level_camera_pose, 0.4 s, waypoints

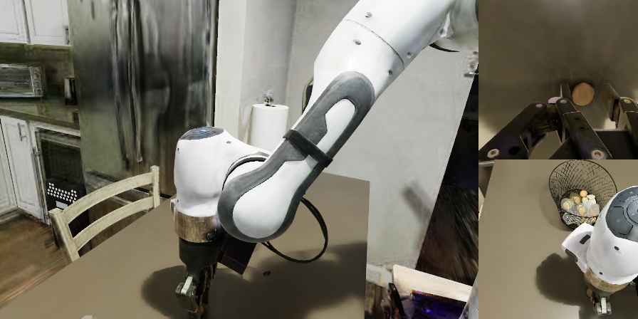R -51 461 463, 0 100 0, -30 0 -95, 37. Camera 481, 2 33 95, 100 -6 0
R487615366500600500470500405037

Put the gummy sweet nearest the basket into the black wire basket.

R487617366500600501470500405038
